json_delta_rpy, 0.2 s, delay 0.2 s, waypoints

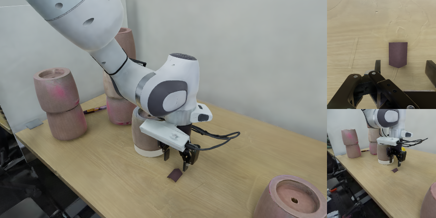R 492 -112 53, -7 0 -100, 3 100 -1, 68. Camera 76 -368 556, 69 50 -52, 59 -81 0

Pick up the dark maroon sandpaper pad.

{"arm": {"position": {"x": -6.5, "y": -2.6, "z": -26.4}, "rotation": {"roll": 0.1, "pitch": -0.5, "yaw": 1.4}}}
